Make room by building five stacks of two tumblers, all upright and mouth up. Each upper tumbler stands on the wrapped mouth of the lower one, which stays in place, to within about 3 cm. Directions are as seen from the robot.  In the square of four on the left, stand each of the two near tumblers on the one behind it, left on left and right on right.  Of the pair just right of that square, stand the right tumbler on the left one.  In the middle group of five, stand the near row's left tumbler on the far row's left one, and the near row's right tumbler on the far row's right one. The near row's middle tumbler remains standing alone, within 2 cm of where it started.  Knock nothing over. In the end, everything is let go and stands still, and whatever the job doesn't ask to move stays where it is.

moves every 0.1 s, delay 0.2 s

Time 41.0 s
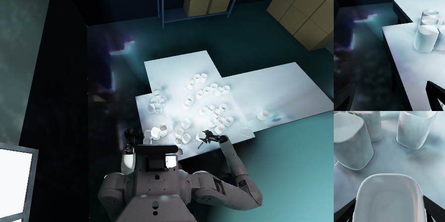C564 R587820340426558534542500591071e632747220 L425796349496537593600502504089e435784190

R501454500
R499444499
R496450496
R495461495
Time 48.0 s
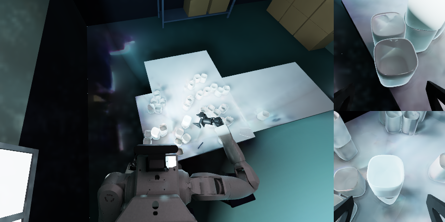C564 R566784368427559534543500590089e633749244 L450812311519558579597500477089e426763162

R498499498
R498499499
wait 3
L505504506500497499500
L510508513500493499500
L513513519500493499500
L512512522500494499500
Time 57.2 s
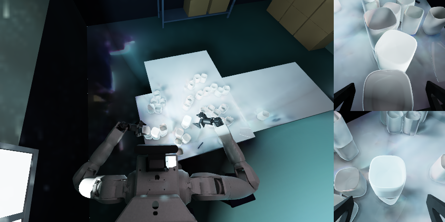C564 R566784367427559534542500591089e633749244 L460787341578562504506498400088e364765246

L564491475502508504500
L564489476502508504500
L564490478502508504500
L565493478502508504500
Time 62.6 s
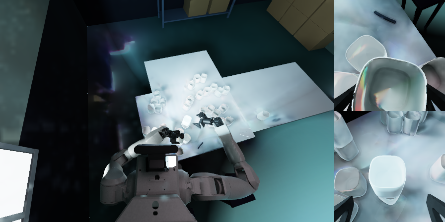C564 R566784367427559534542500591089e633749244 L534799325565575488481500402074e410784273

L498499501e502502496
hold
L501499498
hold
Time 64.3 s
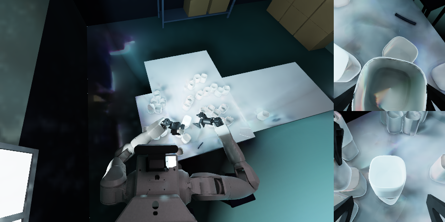C564 R566784367427559534542500591089e633749244 L536798343565575488482500402074e418782284

L501500511
L501499509
L501502505
L500505503
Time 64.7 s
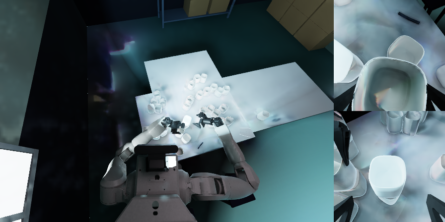C564 R566784367427559534542500591089e633749244 L536799346565575488481500402074e420782285

L500506502
L500505501e504504495
L500502502e504503495
hold
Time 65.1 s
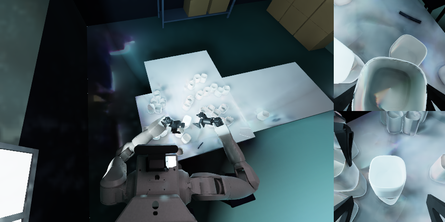C564 R566784367427559534542500591089e633749244 L536800348565575488481501402074e420782285

hold
hold
hold
L499501500500500500517
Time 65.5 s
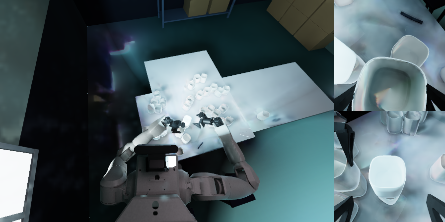C564 R566784367427559534542500591089e633749244 L537800348565575488481501402074e421782284

L499501500500500500517
L499500500500500500512
hold
hold
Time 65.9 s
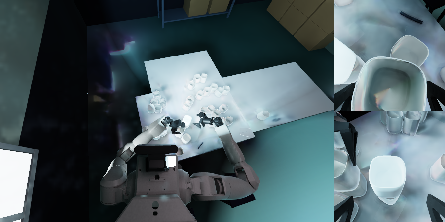C564 R566784367427559534542500591089e633749244 L537800347565575488481501402088e421782284

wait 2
L498489501
L496479501
L490464497500499499500
L484454495
L473462478500495498500
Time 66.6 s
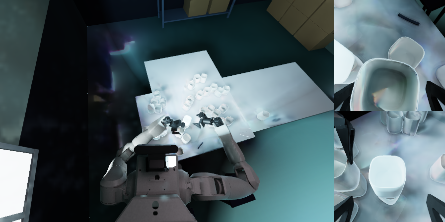C564 R566784367427559534542500591089e633749244 L535792346566574487481499402088e418782283

L465476462500492497500e468512458
L464490452499493496500e468517444
L467501448497494497500e470515440
L474499460498495498500e478510451
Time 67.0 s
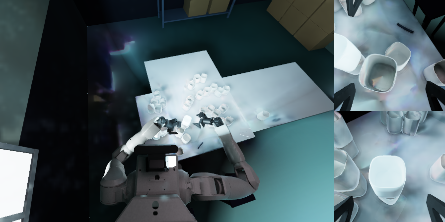C564 R566784367427559534542500591089e633749244 L523780335570571493490500401088e410783274

L480496473500496498500
L491499487
L497500496
hold
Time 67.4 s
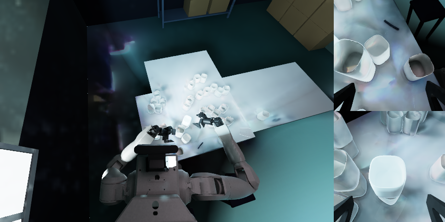C564 R566784367427559534542500591089e633749244 L517780325572569495494499400088e405786262

hold
hold
hold
hold
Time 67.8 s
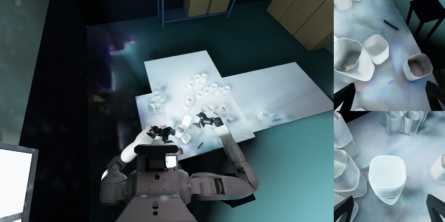C564 R566784367427559534542500591089e633749244 L517780325572569495494499400088e405787261

hold
hold
hold
hold
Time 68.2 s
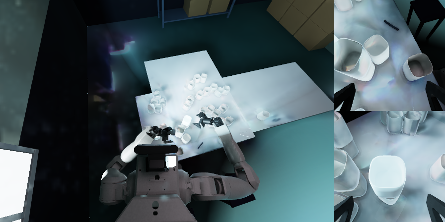C564 R566784367427559534542500591089e633749244 L517780325572569495494499400088e405787261

hold
hold
hold
hold
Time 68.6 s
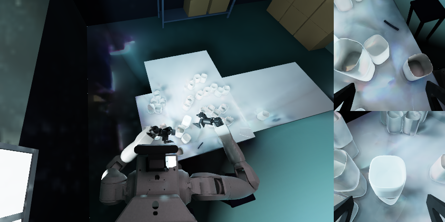C564 R566784367427559534542500591089e633749244 L517780325572569495494499400088e405787261

done
